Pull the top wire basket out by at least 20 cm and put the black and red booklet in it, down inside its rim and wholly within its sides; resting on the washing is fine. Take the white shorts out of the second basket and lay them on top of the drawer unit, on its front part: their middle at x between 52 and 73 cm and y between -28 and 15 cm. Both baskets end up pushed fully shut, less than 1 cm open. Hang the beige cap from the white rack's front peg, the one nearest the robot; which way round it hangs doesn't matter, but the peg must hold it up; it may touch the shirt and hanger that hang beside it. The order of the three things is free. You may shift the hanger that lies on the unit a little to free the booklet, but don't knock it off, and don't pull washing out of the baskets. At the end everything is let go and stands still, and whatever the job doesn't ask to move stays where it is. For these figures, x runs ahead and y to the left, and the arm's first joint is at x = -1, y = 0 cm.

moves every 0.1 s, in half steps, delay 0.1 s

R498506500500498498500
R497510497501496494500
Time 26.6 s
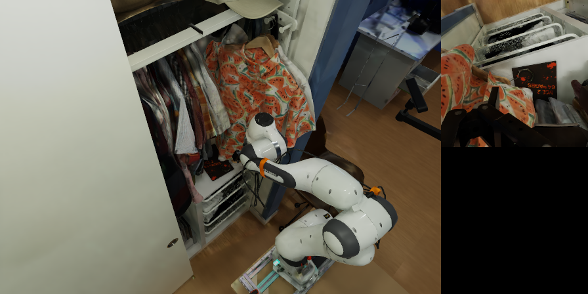C554 R534777437489598515409497458088e602688327

R493524494505488487500
R489536493509480482500
R485552492512472474494
R482562491514468468494
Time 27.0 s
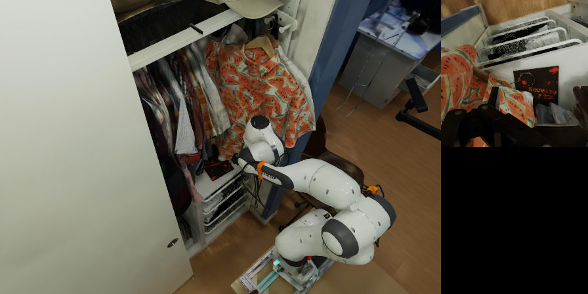C554 R533780435494599516411503454088e600688327

R478570490514464466491
R476570490517462465500
R476570490517464465493
R478570490516466467500
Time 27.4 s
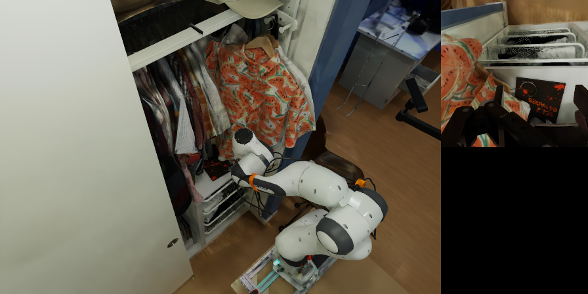C554 R531790433508597523424521439079e596687330

R478568490516466467494
R479568493516466467500
R481568495516466467494
R481568495516466467500
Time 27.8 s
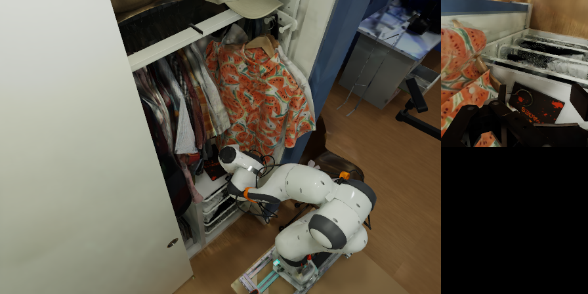C554 R527800431520592534442539428073e590685335

R479570495516468469493
R479572495516468469500
R476576496517468471494
R476578498517468473500
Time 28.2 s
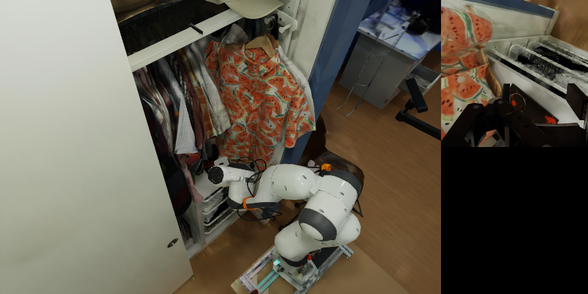C554 R525810429529584546464554424066e582685342

R475582502520468478494
R474584504521468480500
R475586508523468483495
R473588510524468485500
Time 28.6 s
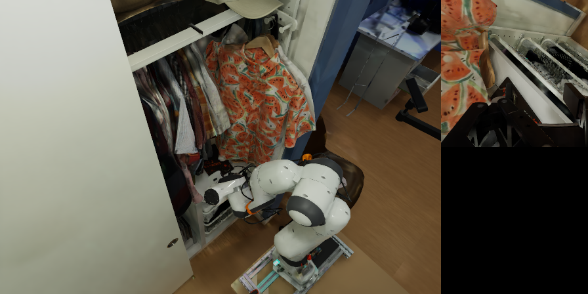C554 R522822428529574561486566426060e573686353

R468592513527468490500
R463596516529466493500
R469572511521476497500
R465574508521476499500
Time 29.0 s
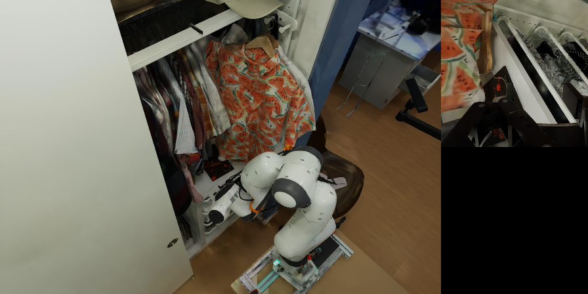C554 R520835430521563574503576435058e564690368

R462574513526472502500
R468554513524478504500
R473568510524476504495
R470576511526472502495
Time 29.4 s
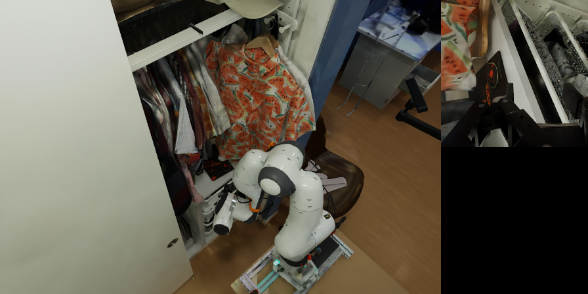C554 R517845431511555583511582444058e555699380

R474562512522478503495
R475570508522478503500
R473566510522478503500
R472560512524476504500
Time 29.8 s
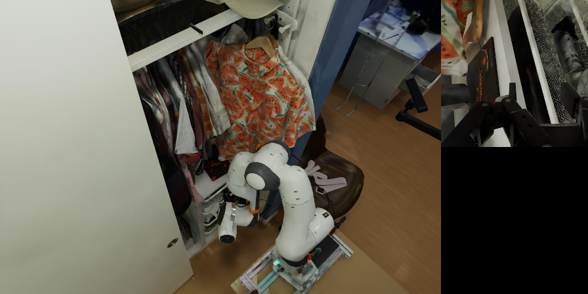C554 R515854433501545589517588455053e545709388

R480546507518482502500
R482540506516484504500
R480532505514486503500
R482524508514486503500
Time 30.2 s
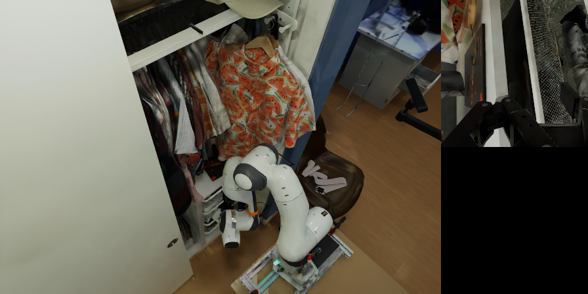C554 R513862434492538592521591464053e537720393

R484520506512488503500
R485518504511488505500
R485516504511488505500
R487516503511490505500
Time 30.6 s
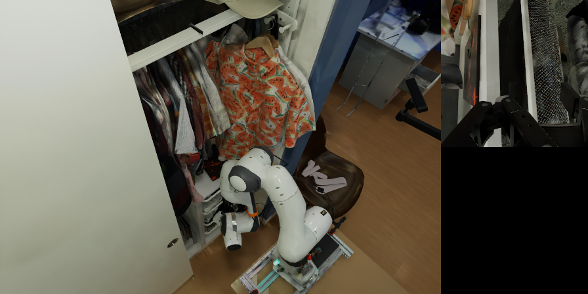C554 R512866435488534593522593470053e534726394

R487516503509490504500
R487514501507490504500
R489508502505492503500
R491500502505494503500
